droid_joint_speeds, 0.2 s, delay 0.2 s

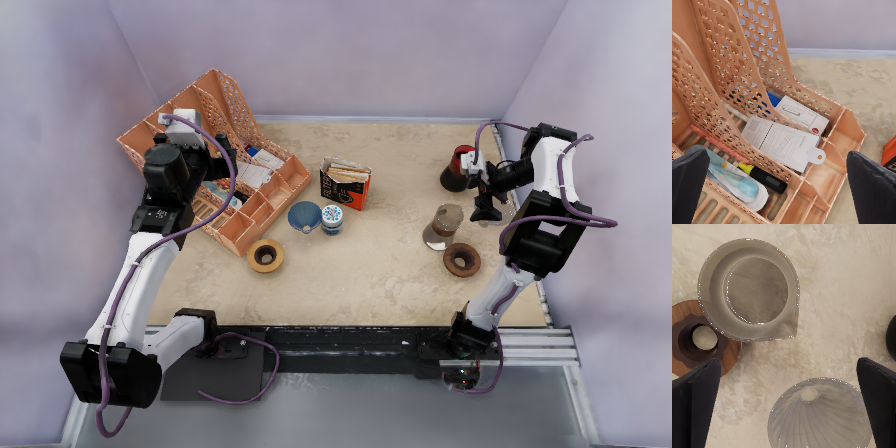R joints -22 107 95 -89 -39 -112, 327 -350 167, 9 63 -77, 99 -9 5, 90. L joints -5 56 53 -7 -1 -5, 356 273 317, 98 -8 -20, -6 -100 7, 91. Camera -187 4 955, 49 -1 -87, 0 -100 1

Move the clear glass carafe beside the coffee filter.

[0.02, -0.02, -0.01, 0.01, 0.01, 0.03, 0.00, 0.00, 0.00, 0.00, 0.00, 0.00, 0.00, 0.00]
